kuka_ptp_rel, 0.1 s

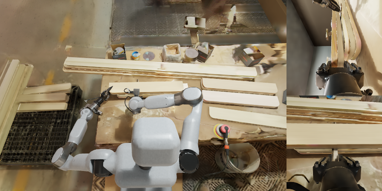R joints -145 -75 102 103 147 6 74, 525 52 68, 58 0 -82, 1 -100 0, 21. L joints 50 -34 -2 -83 42 -27 -19, 606 263 85, 79 -61 -1, 0 1 -100, 38. Camera -83 0 1254, 47 0 -88, -1 -100 -1

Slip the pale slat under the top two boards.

R: PTP_REL {A1 -0.05, A2 0.01, A3 0.07, A4 0.03, A5 0.11, A6 -0.04, A7 -0.06}
R: GRIP(7.4)
L: PTP_REL {A1 0.00, A2 0.02, A3 -0.01, A4 -0.04, A5 -0.03, A6 0.02, A7 0.07}
L: GRIP(28.3)
